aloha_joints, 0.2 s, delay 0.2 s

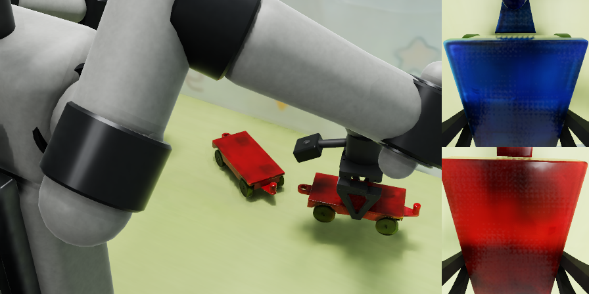R joints -49 49 -65 -91 -21 19 -65, 462 -230 82, 1 -4 -100, 96 27 0, 75. L joints -47 44 -57 -78 -22 14 -66, 503 269 80, 2 4 -100, -99 16 -2, 74. Camera -364 -460 792, 69 42 -59, 52 -86 0
[-0.814, 0.762, -0.996, -1.368, -0.391, 0.248, -1.160, 0.82, -0.856, 0.847, -1.142, -1.587, -0.368, 0.325, -1.132, 0.83]

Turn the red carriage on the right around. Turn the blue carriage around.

[-0.851, 0.896, -1.074, -1.431, -0.688, -0.480, -0.995, 0.75, -0.909, 0.930, -1.197, -1.574, -0.707, -0.429, -0.999, 0.77]
